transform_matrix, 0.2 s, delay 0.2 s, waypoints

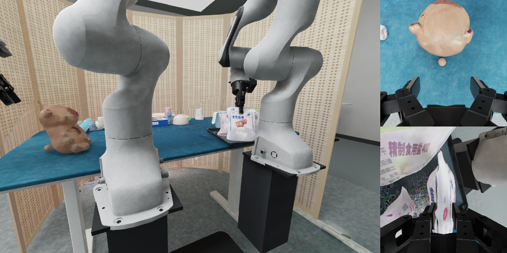R 248 -298 136, -44 22 -87, -78 39 49, 23. L 336 596 203, 6 -42 -90, -99 -14 0, 70. Camera -437 277 251, 89 -39 -22, -40 -92 1
right matrix: -0.451 -0.776 -0.441 0.248 -0.892 0.392 0.224 -0.298 -0.001 0.495 -0.869 0.136; gripper: 0.023
left matrix: 0.127 -0.990 0.061 0.336 -0.896 -0.141 -0.422 0.596 0.426 -0.001 -0.905 0.203; gripper: 0.070

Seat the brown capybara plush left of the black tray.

right matrix: -0.454 -0.774 -0.441 0.256 -0.891 0.396 0.223 -0.302 0.002 0.494 -0.869 0.151; gripper: 0.045
